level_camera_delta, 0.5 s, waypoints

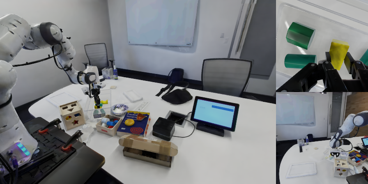R -368 617 973, 1 99 -14, -48 13 87, 30. Camera 660, -2 45 89, 100 4 0

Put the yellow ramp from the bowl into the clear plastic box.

R499508502501497499471
